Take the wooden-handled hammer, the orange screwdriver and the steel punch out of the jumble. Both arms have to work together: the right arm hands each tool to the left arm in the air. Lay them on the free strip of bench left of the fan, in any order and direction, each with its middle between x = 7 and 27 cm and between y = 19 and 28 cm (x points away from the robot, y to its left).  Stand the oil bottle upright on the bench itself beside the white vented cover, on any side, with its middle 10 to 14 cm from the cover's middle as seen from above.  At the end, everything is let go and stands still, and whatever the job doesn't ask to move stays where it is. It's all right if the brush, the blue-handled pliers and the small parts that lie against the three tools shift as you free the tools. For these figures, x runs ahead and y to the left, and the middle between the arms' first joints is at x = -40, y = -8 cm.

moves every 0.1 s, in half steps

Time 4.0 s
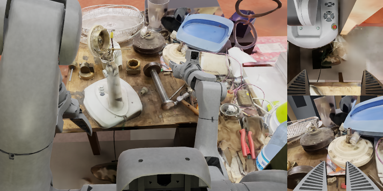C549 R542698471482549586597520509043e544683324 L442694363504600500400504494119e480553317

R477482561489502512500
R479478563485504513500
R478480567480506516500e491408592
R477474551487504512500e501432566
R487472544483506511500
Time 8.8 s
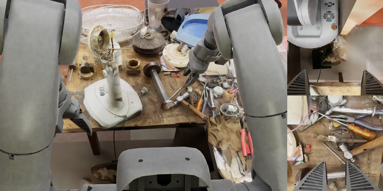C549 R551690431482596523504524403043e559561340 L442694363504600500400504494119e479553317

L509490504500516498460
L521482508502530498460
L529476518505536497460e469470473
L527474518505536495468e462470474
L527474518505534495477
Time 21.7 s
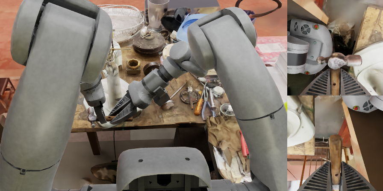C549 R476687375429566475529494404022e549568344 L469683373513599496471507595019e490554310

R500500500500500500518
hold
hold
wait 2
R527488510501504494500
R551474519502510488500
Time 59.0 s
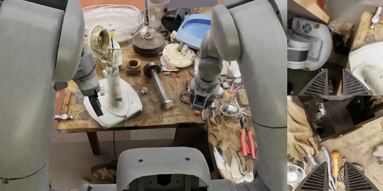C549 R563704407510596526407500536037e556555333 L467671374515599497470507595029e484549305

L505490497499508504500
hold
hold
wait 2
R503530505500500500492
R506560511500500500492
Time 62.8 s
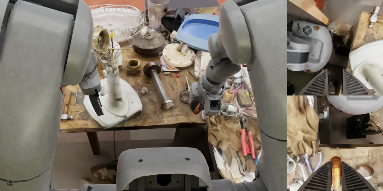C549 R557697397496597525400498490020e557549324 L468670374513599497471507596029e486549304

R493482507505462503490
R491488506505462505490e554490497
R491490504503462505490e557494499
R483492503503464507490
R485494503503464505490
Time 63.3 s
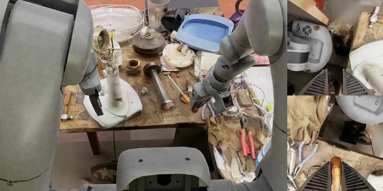C549 R555695397484596523410496456020e566547323 L468670374513599497471507596029e486549304

R488498500503462505490
R487502495503462505490
R483504492501462504490
R481504492501462504490
R483506494502462502490
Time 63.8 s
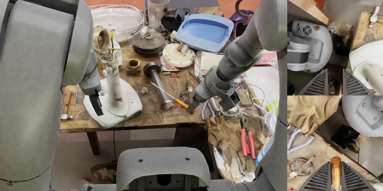C549 R551695394474595517432494427020e570548325 L468670374513599497471507596029e486549304

R481506494502460502490e496510518
R477508491501460504490e492512519
R476510489501460504490
R474514487501462504490
R470514486501462504490
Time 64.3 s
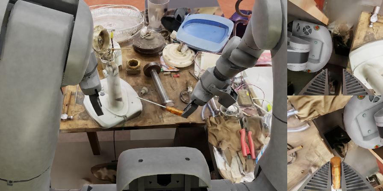C549 R546697391468594507459493409020e570551329 L468670374513599497471507596029e486549304

R464516485501460504490
R460518486503460507490
R448524483502462509490
R440528484500462510490e478532538
R433528486500468512490e476536540
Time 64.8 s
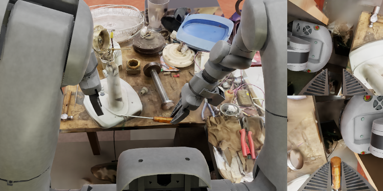C549 R533702386461592495497493400020e569557337 L468670374513599497471507596029e486549304

R433526486499472514490
R435522487499476514490
R434510493499482514490
R428498493499486516490e483524521
R426492491498486518490e480524520
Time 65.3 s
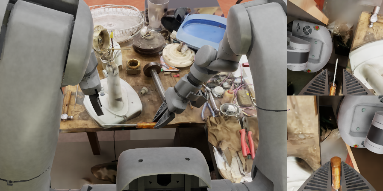C549 R516705383451586486516493402020e566564344 L468670374513599497471507596029e486549304

R450496496500490512490
R452488496498494512490
R438474495497492516490
R433470497498492518490
R453478501500496512490e487508505
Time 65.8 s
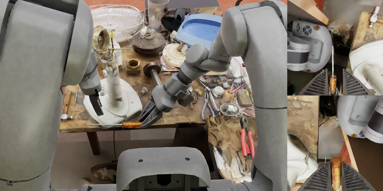C549 R502700380443580480525493403020e565567346 L468670374513599497471507596029e486549304

R438462495497494516490e475504501
R415446489496490522490
R442464494499494514490
R482492498
R495498503
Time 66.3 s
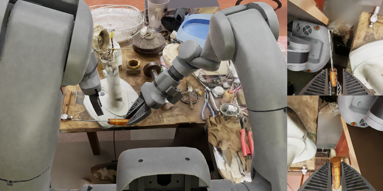C549 R491694378437574475530494405020e560567346 L468670374513599497471507596029e486549304

R495496505
R497496505
R499498504
hold
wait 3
L503530496e508508512
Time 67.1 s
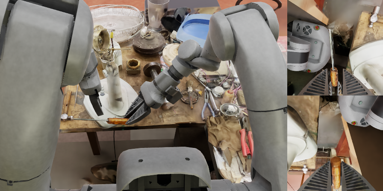C549 R490693379436573476529494405020e560567346 L468671374513599497471507596029e486550305

L508584489e520526531
L509598484e525532536
L503556484e514520521
L499516494
hold
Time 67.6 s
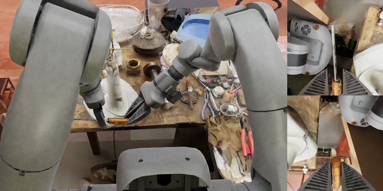C549 R490693379436573476529494405020e560567346 L469684371513599496471507596029e490554309

hold
hold
L500502500500500500471
L500502500500500500471
L500502500500500500490
L500502500500500500495
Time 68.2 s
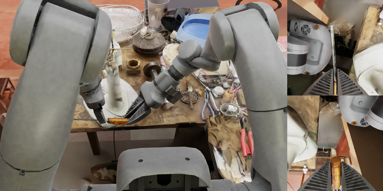C549 R490693379436573476529494405020e560567346 L469684372513599497472507596005e490554309

L500500500500500500495
L500500500500500500495
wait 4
R498500500500500500520
R498500500500500500520
R500500500500500500518
hold
hold
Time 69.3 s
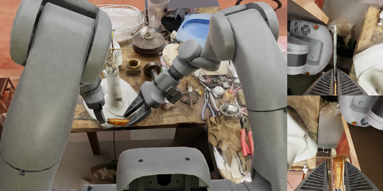C549 R490693379436573476529494405038e560566345 L469684372513599496472507596005e490554309

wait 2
R534474513502508492500
R566446526504518482500
R577446532504526482505
R570460529503528484505e526446444
R549478518502522490500e528464463
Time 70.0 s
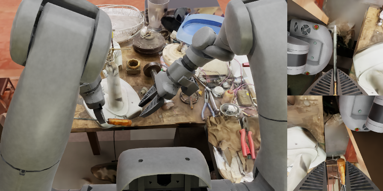C549 R505684385442581489511494401042e563555335 L469684372513599496472507596005e490554309

R547482518502524490500
R561486521500532488500
R567488530500538490506
R566492528500538490506e521476466
R566494528498538491506e525480468
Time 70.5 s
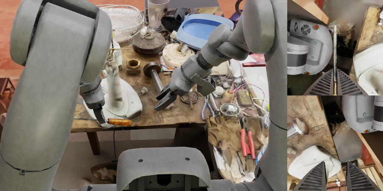C549 R520682391449586505481494402047e565549326 L469684372513599497472507596005e490554309

R564492527497538493500
R565496532497538493505
R567498530497538493500
R569500530497538493500
R569500530497538495500e517492487
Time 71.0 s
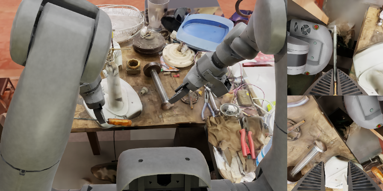C549 R534681398456588518452494413052e567546321 L469684372513599497472507596005e490554309

R567500532499538496505e520494490
R567498534498540498505
R567498530498538498506
R567500530498538498500
R565498530500538498500
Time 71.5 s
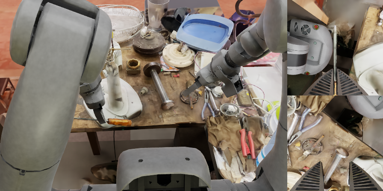C549 R551681407467589530425494434059e570545320 L469684372513599497472507596005e490554309

R564500527502538498500
R562502525502538500500
R561502521502538500500
R560504518502538500500
R558504514502538498500
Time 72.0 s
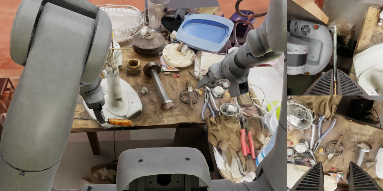C549 R566681414479588542407496464059e570545319 L469684372513599497472507596005e490554309

R555504511504538499500
R553504511504538499500e511498494
R551504508504538499500e513498495
R545504507506536499500
R544508507507536497500
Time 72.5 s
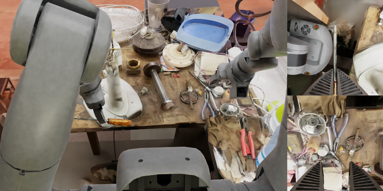C549 R581682418499586551400498501059e571544318 L469684372513599497472507596005e490554309

R543508509507536497500
R542512504507536497500
R540516502509536496500
R536520501509532496500
R533520501507528495500e501512523
